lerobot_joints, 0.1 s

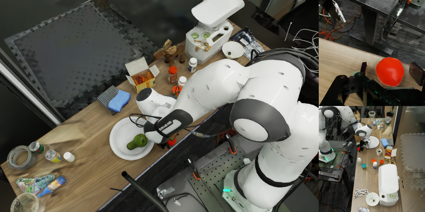R joints 16 15 10 -142 -5 132 2, 322 159 22, -37 -19 -91, -46 89 0, 71. Camera 55 379 1046, 40 -23 -89, -50 -87 -1
{"j1.pos": 15.9, "j2.pos": 15.1, "j3.pos": 9.7, "j4.pos": -141.8, "j5.pos": -4.7, "j6.pos": 131.8, "j7.pos": 1.8, "grip.pos": 85}

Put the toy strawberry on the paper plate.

{"j1.pos": 16.1, "j2.pos": 15.6, "j3.pos": 9.7, "j4.pos": -141.2, "j5.pos": -5.0, "j6.pos": 131.7, "j7.pos": 2.1, "grip.pos": 86}
